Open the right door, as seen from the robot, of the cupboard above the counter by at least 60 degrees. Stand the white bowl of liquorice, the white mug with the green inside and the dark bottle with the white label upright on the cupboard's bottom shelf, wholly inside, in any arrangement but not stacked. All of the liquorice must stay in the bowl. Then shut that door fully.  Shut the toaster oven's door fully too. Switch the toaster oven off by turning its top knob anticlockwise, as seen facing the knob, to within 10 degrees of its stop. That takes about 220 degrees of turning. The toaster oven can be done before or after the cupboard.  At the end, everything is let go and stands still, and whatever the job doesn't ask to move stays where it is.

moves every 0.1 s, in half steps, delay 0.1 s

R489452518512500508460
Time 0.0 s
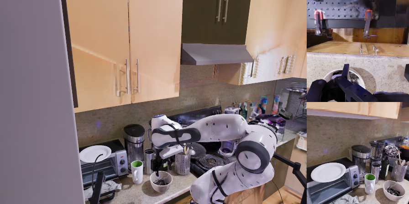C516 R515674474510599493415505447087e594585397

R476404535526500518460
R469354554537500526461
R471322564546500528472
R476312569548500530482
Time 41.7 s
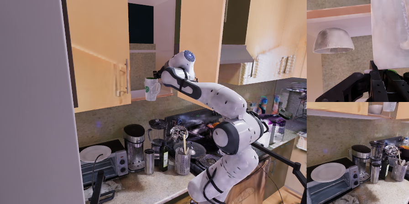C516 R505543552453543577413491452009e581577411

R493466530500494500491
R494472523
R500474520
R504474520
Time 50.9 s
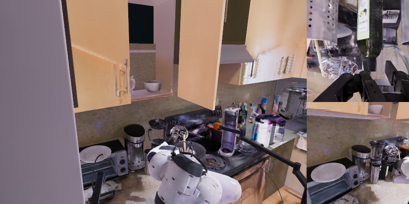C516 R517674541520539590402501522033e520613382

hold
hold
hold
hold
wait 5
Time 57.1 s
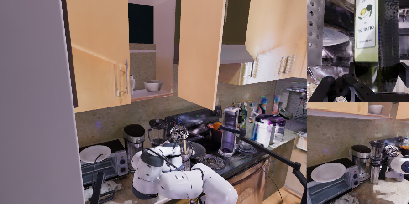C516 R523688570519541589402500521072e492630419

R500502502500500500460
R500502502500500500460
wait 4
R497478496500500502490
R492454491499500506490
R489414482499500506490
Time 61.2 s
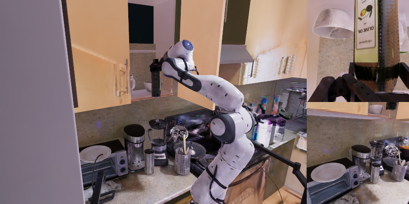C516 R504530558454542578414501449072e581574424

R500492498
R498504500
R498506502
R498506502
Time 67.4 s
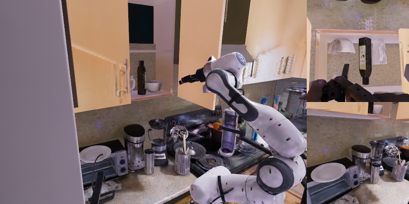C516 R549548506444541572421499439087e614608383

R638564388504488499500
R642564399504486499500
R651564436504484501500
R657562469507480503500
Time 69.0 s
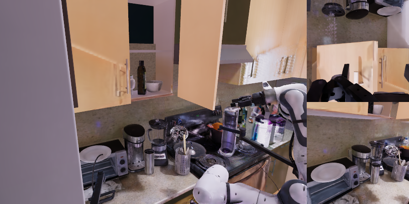C516 R610575502416531545453501412087e638637392

R513500524497506494500
R510504521497504496500
R507504515
R505504507
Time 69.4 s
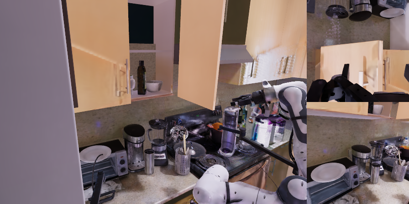C516 R611574504418534546451501413087e638635393

hold
hold
R499502496
R497500496
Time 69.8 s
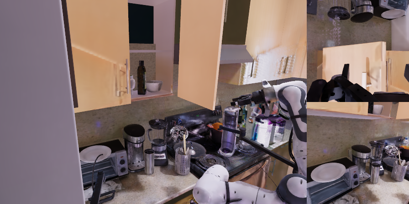C516 R612575505418534547450500413087e637633393

R497500496
R497500496
R497500496
R497500496
R497500496
R497500496
R497500496
R497500496
R496500499
R496500499
R496500499
hold
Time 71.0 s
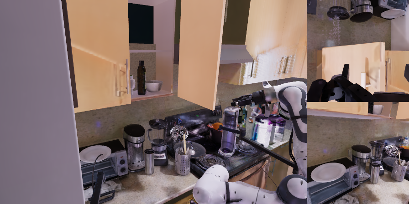C516 R612575504418534546451500413087e637634393

hold
R498496500
R498496502
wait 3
R477504529498498500460
R455510555498496498460
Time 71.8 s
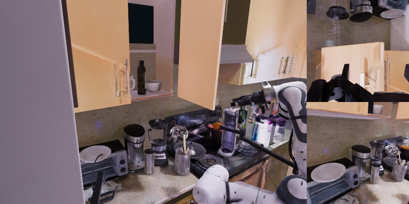C516 R611575504418534546451501413084e638634394

R436514587498496498460
R429516611496496499460e503450540
R432520616495498497460e499442541
R437520611497500496460
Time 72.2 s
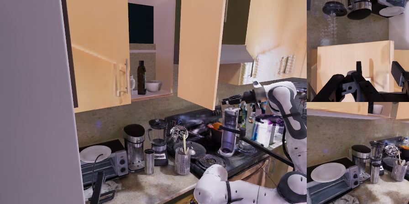C516 R602576514416533543455500411047e640633398

R441514580499502496460
R446510550499502496468
R455506522500504498478
R462504505500506498488
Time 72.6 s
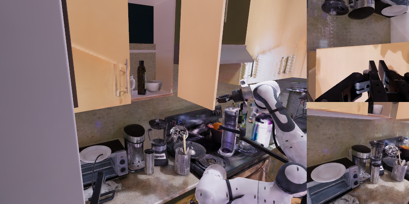C516 R592578525415534541456500410006e641629403

R464502494500506498500
R465504488498508498500
R460508483498510498500
R454512480496510499500
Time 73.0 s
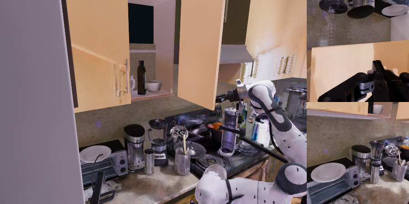C516 R586577524416534542456502410000e640628401

R437516475496514499500e460484434
R424520471494516501500e454484427
R405524468494520499500
R391526469494524499500
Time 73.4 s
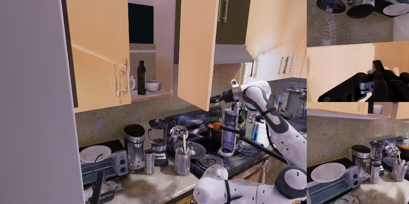C516 R575578520419535547451503413000e635626394

R373528474494528499500
R360530479494532499500
R346530491494534499500
R338528505492538499500
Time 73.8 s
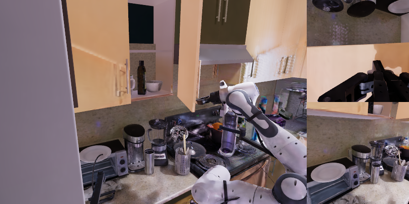C516 R554578516426536557440503420000e628623385

R334524526492540499500
R336520546492542499500
R338514570494544499500
R343508587494544501500
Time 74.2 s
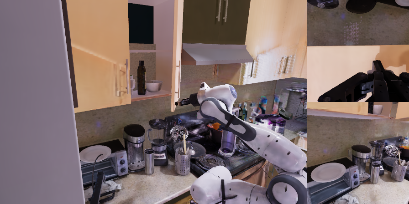C516 R528579515436535568428503431000e616613381

R352504602494542503500
R362500611494540503500
R377496616494530503500
R387492618495520505500
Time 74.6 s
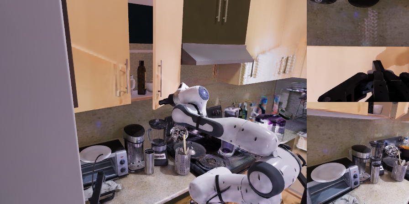C516 R505579524449534579417504444000e598597383

R402490619495512505500
R412488618495508507500
R423488614495506507500
R433488610495506505500
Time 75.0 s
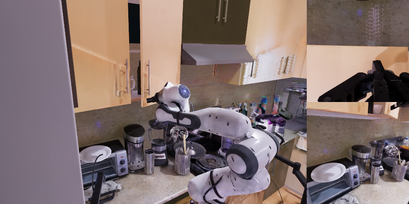C516 R491579535451534580415503447000e585586391

R446488603497506505500
R455488600497506505500
R466490592499506504500
R473492584498506502500
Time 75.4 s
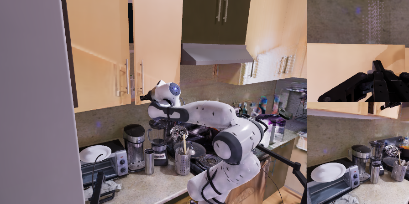C516 R482578545450534580415502447000e577579402

R481494577498506502500
R487494572498506502500
R492494567500506502500
R493496564500506502500
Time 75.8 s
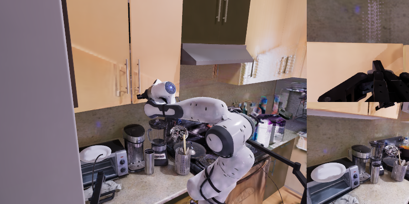C516 R477578551450534579416501446000e572577408

R500496555500506502500
R507498548500508500500
R500500500500500500500
R500500500
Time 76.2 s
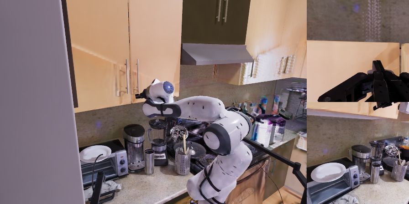C516 R474577552449534579416501446000e571576410

hold
R509502506
R514504512
R517504515
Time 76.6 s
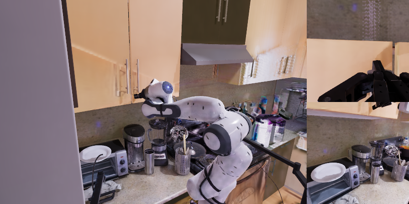C516 R472577550448533579417502445000e571576410

R517504515
R517504513
R512506512
R505506507
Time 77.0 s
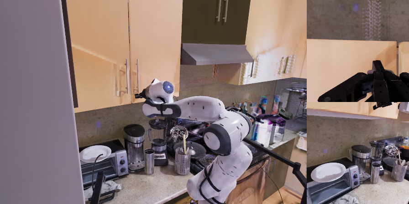C516 R474577552449533579416501446000e571576410

R501504504
hold
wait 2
R537490471
R579482441502502500500
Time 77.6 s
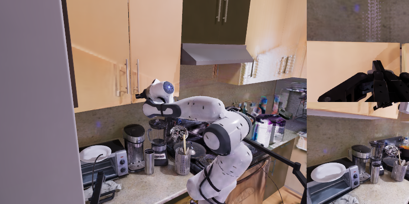C516 R475577552450534580416501446000e572577409

R623478415500504500500
R649482392498504498500
R641496393493502497500
R623510405491500496500
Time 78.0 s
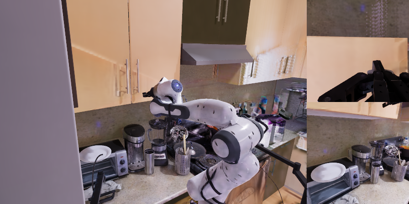C516 R490573545453534582413501450000e578580400

R575518432491498497500
R537520457494496499500
R508518476496494499500
R498514488498492498500
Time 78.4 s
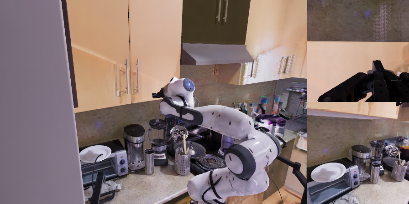C516 R503574536456537582412500453000e585587389

R494510491498492500500
R494506491498492500500
R496502491498494500500
R499500492
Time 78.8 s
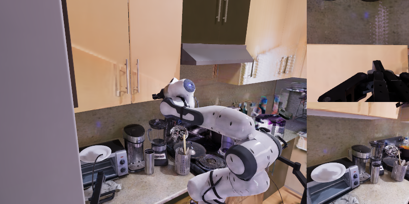C516 R503575536455537581413500451000e586588388

R499500494
R501498496
hold
hold
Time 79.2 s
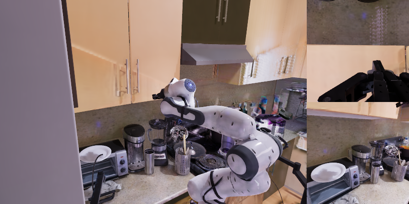C516 R502575535454538580413500450000e587588389

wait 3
R498506502e500498502
R491518504497500496500e499496506
R476536504495500493500e496490513
R460558505492500489500e494484523
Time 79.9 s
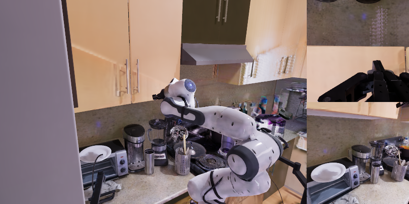C516 R502577535454539579414500450000e587588389

R445580508489502484500e490476534
R431602511486504480500e484470546
R420622508484504477500e479464555
R416638505483504473500e475462562
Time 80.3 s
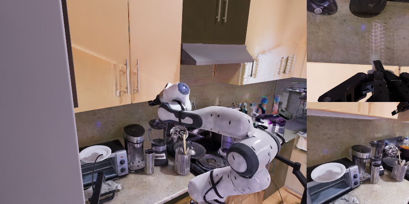C516 R495591534458549576414505449000e586585393

R413650500482506471500e470460569
R413660493484506468500e465460574
R414668487488506468500e461460578
R417674480492504465500e456462581
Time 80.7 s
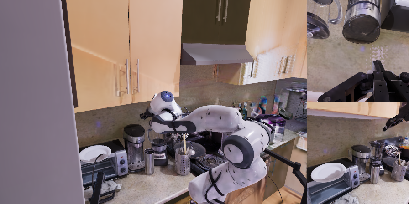C516 R483615532468562572415516449000e583581401

R420678472496504466500e452464582
R425676465498502468500e446468585
R427674458503500469500e442472584
R432668451507496470500e438476584
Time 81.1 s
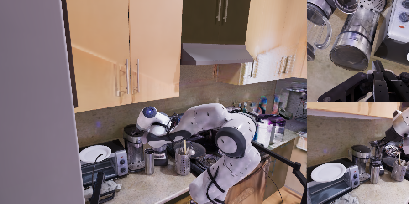C516 R475638527480568570419529449000e578577410

R435662447511492474500e435480581
R437656442513488479500e433486579
R438648438515486483500e430490576
R439638434514482487500e430494572
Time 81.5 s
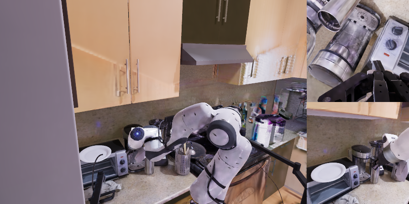C516 R467663518487567573427544447000e570574420

R440630429515480493500e429498568
R440620426514478498500e430502562
R443612423512476500500e431506557
R445602423509474504500e434508553
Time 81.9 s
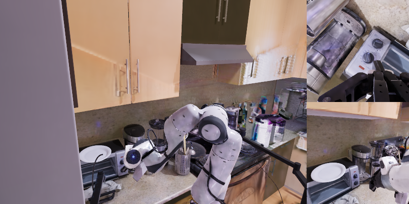C516 R461681508483562576436552443000e562574429

R448594424507474507500e439510546
R452584427505476507500e442510541
R457574433503478508500e447512534
R463562440501480508500e454510529
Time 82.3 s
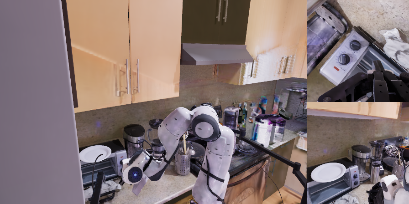C516 R454695496472559576445555438000e554575434

R469548451499484508500e463510523
R477536463499488508500e473508517
R484524477499492506500e482506511
R487516484499496506500
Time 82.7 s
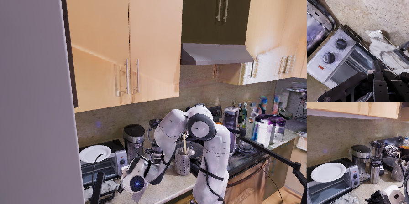C516 R452700491467558575448555435000e550575437

R490512488499496506500
R488510488499496506500
R490510488497496507500
R490510488497498507500
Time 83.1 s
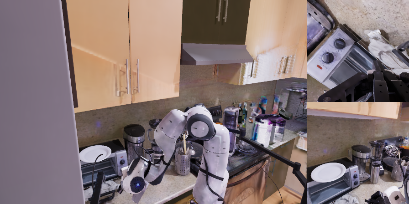C516 R451700491466557575448555435000e550576437

R492510489
R494510491
R497506496
hold
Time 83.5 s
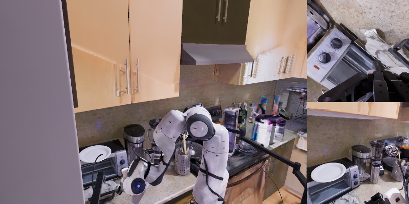C516 R450701489465557574447553434000e549576437

hold
hold
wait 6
R500548502495500495500
R502600502488500492500
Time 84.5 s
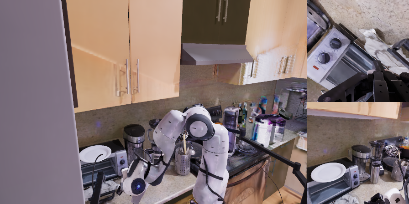C516 R450702489464557574447552433000e548576439

R499634508486500490500
R495650517484502491500
R480628538487502494500
R467602555489502498500
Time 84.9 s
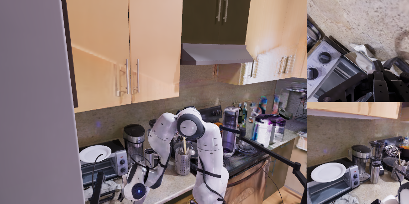C516 R451716490466562570450551430000e540580446

R458564571496502501500
R457536577
R463496566503500504500
R472466550
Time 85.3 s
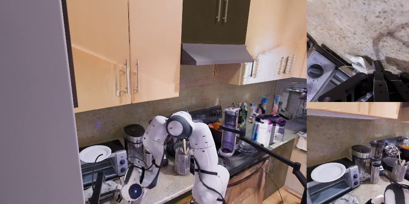C516 R446726501466563570448550430000e532586456

R480436536507498503500
R481410532511498504500
R478378547519498507500
R472352560524500510500
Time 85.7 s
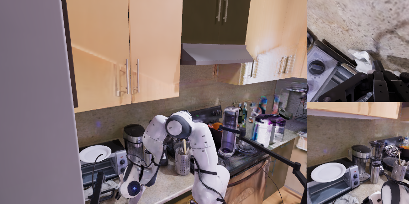C516 R444722502465562570448549430000e532586456

R466348581526502509500
R465356596526504509500
R461386611526504508500
R458412617526504508500
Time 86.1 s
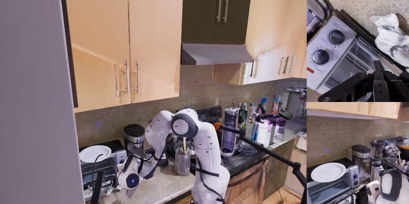C516 R438704511461552576445553435000e538582452

R455442622525502506500
R452466627525500506500
R453488612521500504500
R459502599519500505500
